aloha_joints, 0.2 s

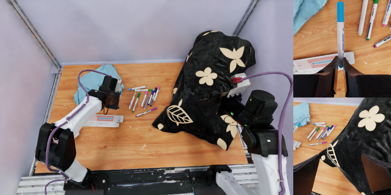R joints 1 51 68 -41 -18 0, 274 -251 333, 86 32 -39, 29 -95 -13, 88. L joints -20 99 71 -33 -3 -6, 368 176 95, 45 -12 -88, -22 -98 2, 12. Camera -34 21 902, 49 -2 -87, -2 -100 1
[-0.346, 1.725, 1.241, -0.583, -0.050, -0.110, 0.14, 0.009, 0.898, 1.194, -0.708, -0.307, -0.001, 1.00]

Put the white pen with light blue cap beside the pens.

[-0.408, 1.905, 1.305, -0.411, -0.068, -0.091, 0.00, 0.009, 0.898, 1.194, -0.708, -0.307, -0.001, 1.00]
